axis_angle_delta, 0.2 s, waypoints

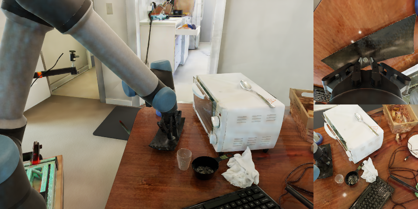R 538 198 32, 11 -18 -98, 87 49 1, 28. Camera 231 -472 542, 30 84 -45, 94 -34 -1

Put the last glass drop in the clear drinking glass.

position: -0.2 -0.2 -0.3; rotation: -0.47 0.64 -0.60 0.3; gripper: 2.7
